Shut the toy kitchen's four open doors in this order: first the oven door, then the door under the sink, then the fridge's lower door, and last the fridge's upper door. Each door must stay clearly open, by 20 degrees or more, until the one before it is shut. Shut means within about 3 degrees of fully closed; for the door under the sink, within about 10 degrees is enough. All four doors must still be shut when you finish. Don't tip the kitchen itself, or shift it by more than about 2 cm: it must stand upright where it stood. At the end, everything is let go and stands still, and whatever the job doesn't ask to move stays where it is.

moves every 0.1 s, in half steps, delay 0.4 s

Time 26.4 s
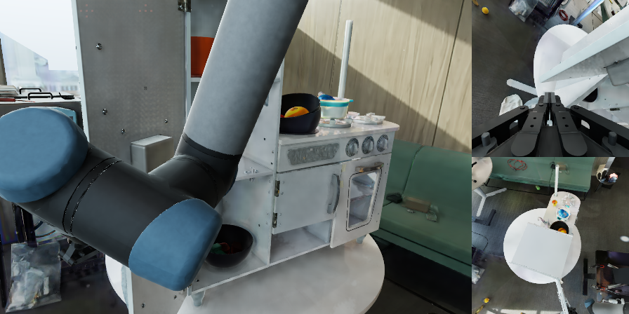C517 R453572365490568572557444561001

R541506499
R547504500
R549502503
R551500504499502498499
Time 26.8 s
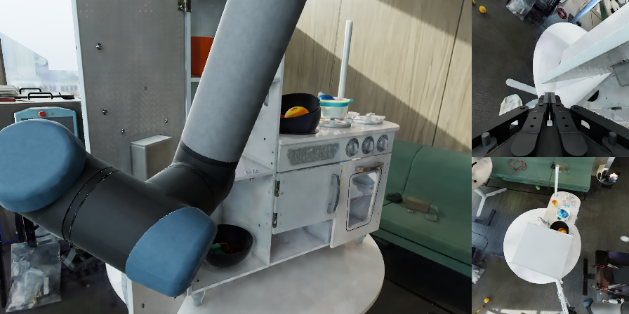C517 R454574366491568573557444560001

R550500507
R550498510
R550498513
R547500515
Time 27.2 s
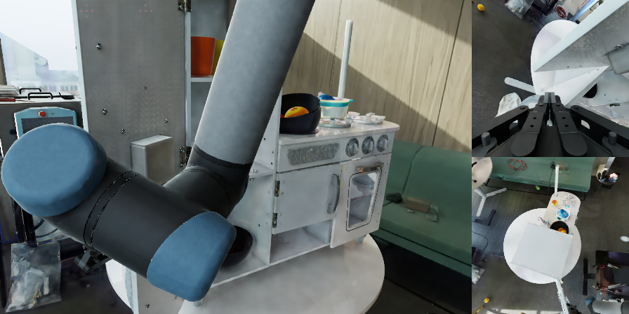C517 R460574367491568573557444560001

R547500518498502501499
R547500518
R548500520
R548500520
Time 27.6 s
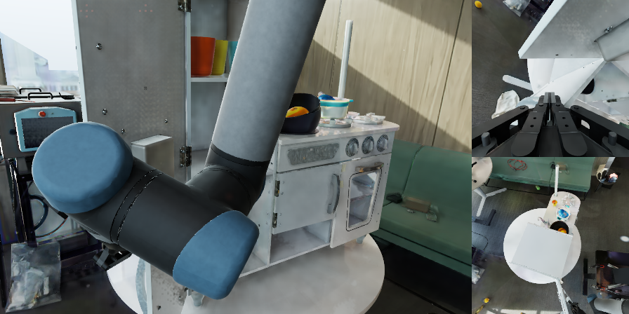C517 R465574368492568572558444559001

R548500520499502498499
R545500520
R545498522
R543498524
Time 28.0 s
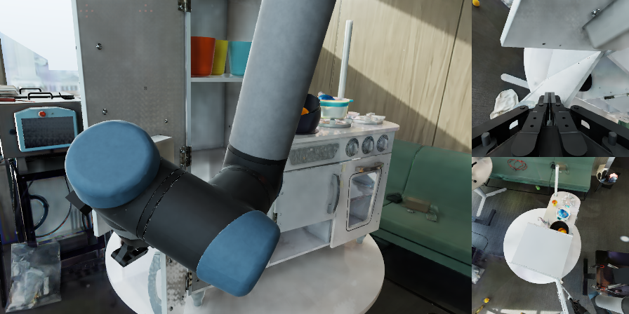C517 R471574370492569572558444559001

R543498526498502501499
R543500526
R543500526
R543500526
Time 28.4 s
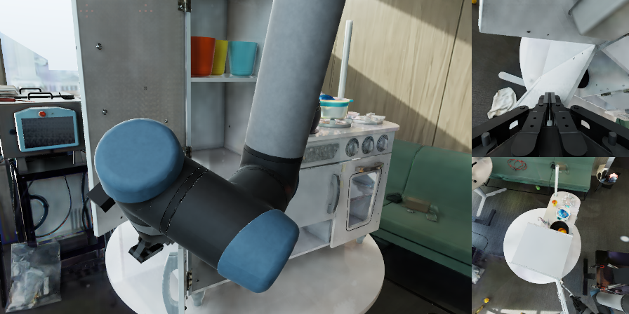C517 R476574373493569572558444559001

R543500526
R543500526
R540500529500502500499
R539502530
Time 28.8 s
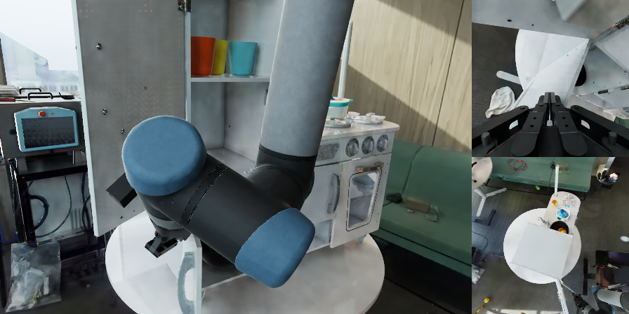C517 R481574376493569572559445559001

R540502532
R538504533
R538504533
R537506534499502498499
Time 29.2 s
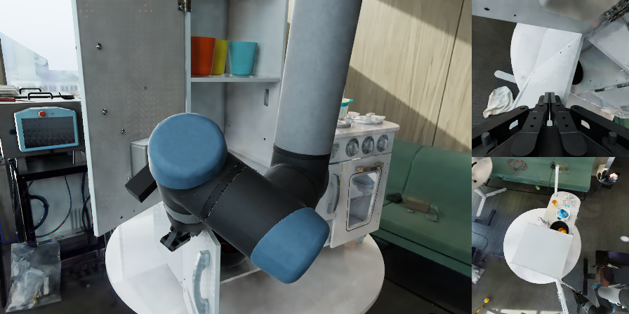C517 R486574380493569572559445558001

R534506534
R534508537
R532508538
R532508538
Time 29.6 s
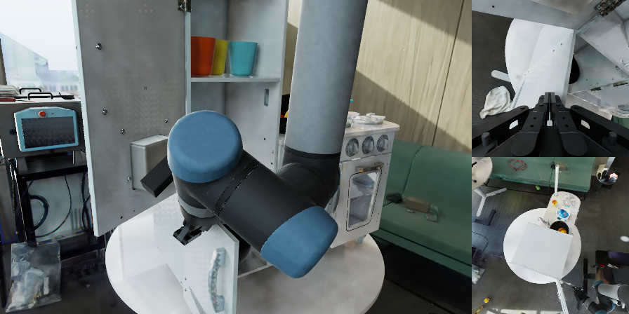C517 R490574384494569572560445558001

R531508540
R531508540
R529508538499502498499
R531508537
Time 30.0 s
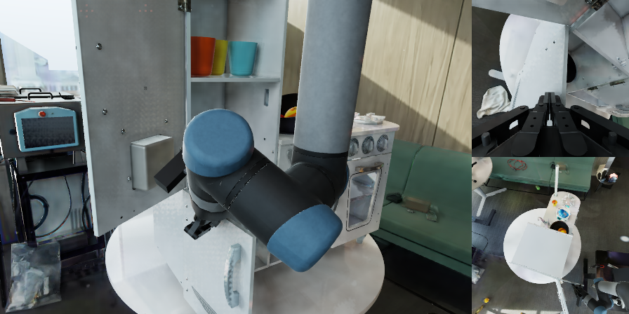C517 R493574389494569572560445558001

R532508535500500500499
R532508535
R535510536
R535510536502496499499
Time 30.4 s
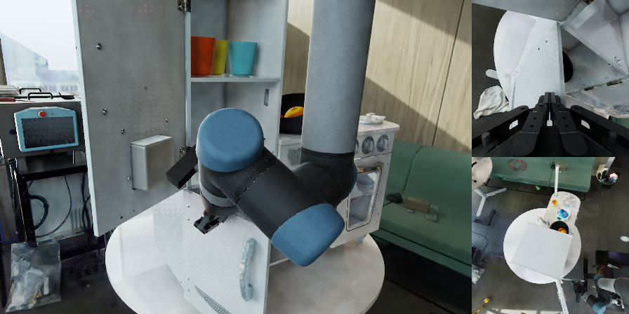C517 R496574394495569572560445558001

R535510536
R535510536
R534510534502496499499
R532510535503494500499
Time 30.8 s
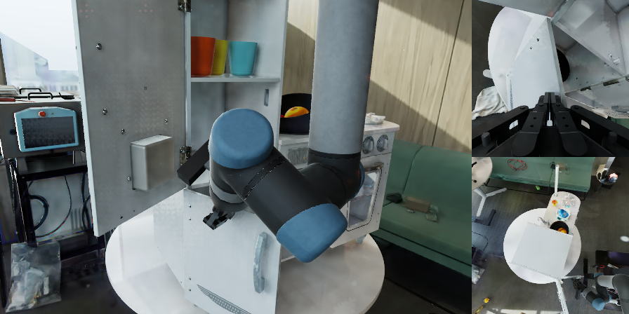C517 R500575398494569572560445557001

R531510537503492500499
R531512537503490500499
R531512537506488500499
R531512537506488500499
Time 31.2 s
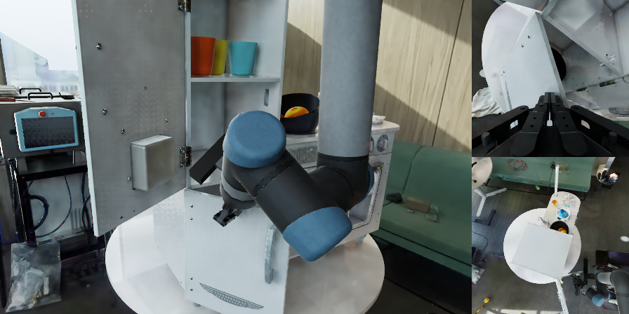C517 R504575403493568573559444558001

R530512535506486500499
R528512537506488500499
R527512538506488500499
R527510538506488500499
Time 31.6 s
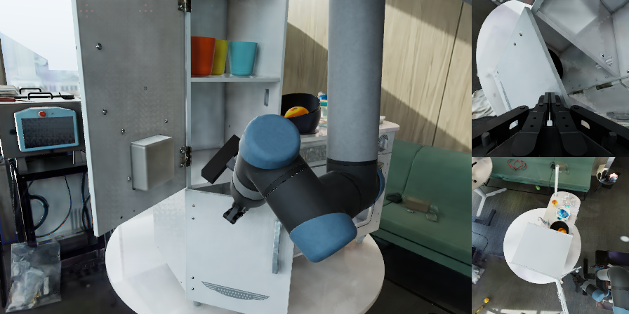C517 R507576408490567574557443559001

R525510539506488500499
R525510542506488500499
R525510542506488500499
R525510542506488500499
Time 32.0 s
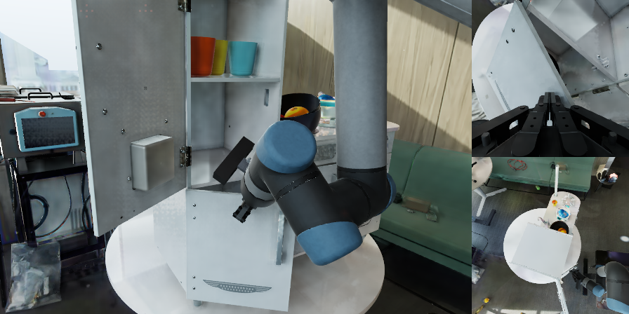C517 R510577413486565575554442560001

R523510540506490500499
R522510542506490500499
R519510541506490500499
R518510543505490503499
